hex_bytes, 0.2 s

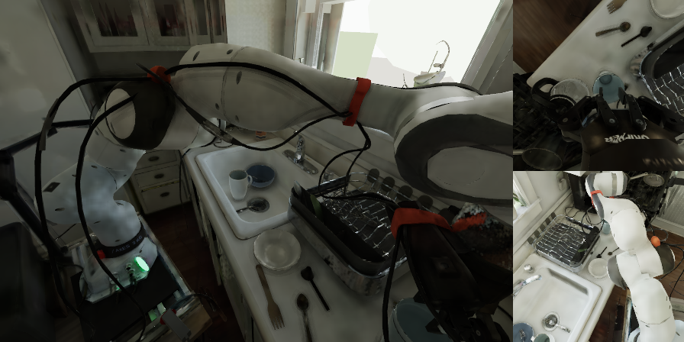R 274 368 154, -2 100 -1, 18 1 98, 36. Camera 553, 0 54 84, 100 0 0

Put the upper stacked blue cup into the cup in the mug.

7E27E682D7F980480791B
